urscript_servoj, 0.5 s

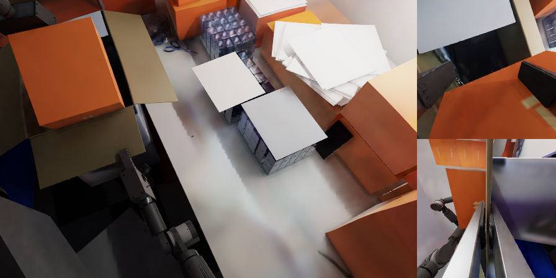R joints 143 -97 -17 60 -107 -34 76, 320 203 197, 28 95 13, 10 11 -99, 3. L joints -43 12 16 -105 -87 99 -72, 386 633 334, 35 18 -92, 72 -68 14, 85. Camera 266 -227 958, 33 33 -89, 71 -70 0
servoj([2.5019, -1.6989, -0.3033, 1.0453, -1.8720, -0.5949, 1.3328]) # right
rq_move(246) # right
servoj([-0.7505, 0.2016, 0.2747, -1.8406, -1.5168, 1.7289, -1.2543]) # left
rq_move(2) # left

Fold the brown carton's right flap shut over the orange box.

rq_move(255) # right
servoj([-0.7211, 0.1645, 0.2921, -1.8058, -1.5435, 1.6790, -1.1851]) # left
rq_move(0) # left
